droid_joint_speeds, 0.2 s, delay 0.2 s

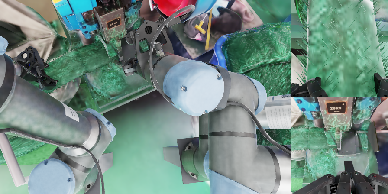R joints -10 -45 -142 -62 58 53, 314 -19 293, 58 21 -79, 34 -94 0, 0. L joints -39 -103 -139 -41 64 119, 392 319 23, 20 -45 -87, -91 -41 0, 69. Camera 67 9 791, 25 -7 -97, -10 -99 5

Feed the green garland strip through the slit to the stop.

[0.00, 0.00, 0.00, 0.00, 0.00, 0.00, 1.00, -0.03, 0.00, -0.01, 0.02, -0.01, -0.03, 0.68]
